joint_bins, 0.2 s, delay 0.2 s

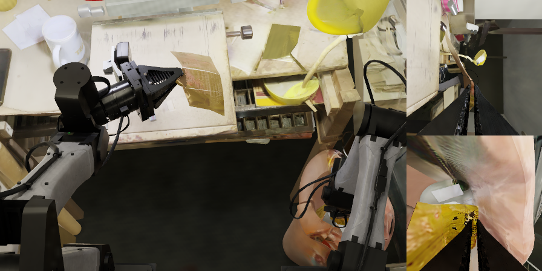R joints -16 170 53 45 30 -20, 253 -393 -291, 11 -56 -82, -4 -83 56, 10. L joints -1 75 32 38 58 -86, 330 80 237, 51 -86 -4, 2 -4 100, 8. Camera -114 7 854, 46 3 -89, 2 -100 -2

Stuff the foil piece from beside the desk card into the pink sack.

127 130 131 126 123 129 0 128 128 128 128 128 128 0
